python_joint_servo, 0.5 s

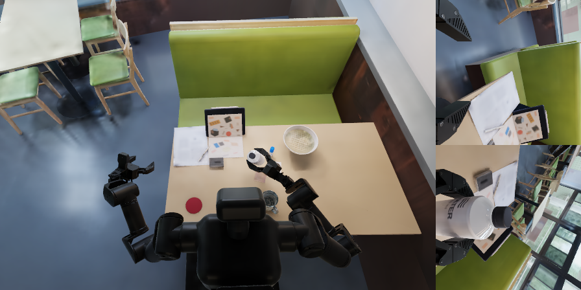R joints 15 -41 8 -135 -3 24 21, 469 -117 178, 74 59 -33, 67 -58 47, 66. L joints -1 26 35 -112 -11 52 -69, 481 464 139, 76 -29 -59, -36 -93 0, 108. Camera -171 49 1343, 52 1 -85, -2 -100 -2
right.servo_j([0.259, -0.719, 0.133, -2.350, -0.052, 0.411, 0.373])
right.gripper.move(0.066)
left.servo_j([-0.013, 0.461, 0.612, -1.954, -0.189, 0.908, -1.201])
left.gripper.move(0.108)

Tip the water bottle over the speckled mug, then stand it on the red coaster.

right.servo_j([0.652, -0.886, -0.089, -2.363, 0.201, 0.040, 0.237])
right.gripper.move(0.026)
